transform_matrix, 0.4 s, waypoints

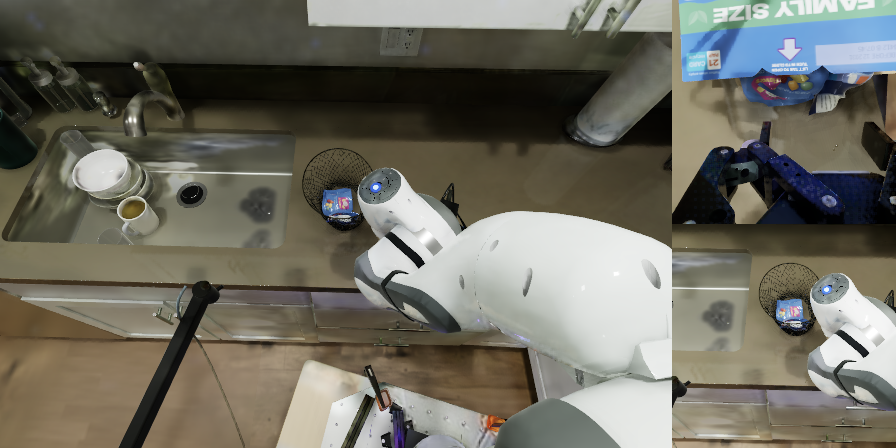R 401 160 36, 13 -30 -94, -99 0 -14, 79. Camera 41 236 813, 45 14 -88, 29 -96 0
matrix: -0.043 -0.990 0.134 0.401 -0.953 0.000 -0.304 0.160 0.301 -0.141 -0.943 0.036; gripper: 0.079

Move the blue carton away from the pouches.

matrix: -0.314 -0.881 0.353 0.363 -0.884 0.136 -0.448 0.153 0.347 -0.452 -0.821 0.054; gripper: 0.088
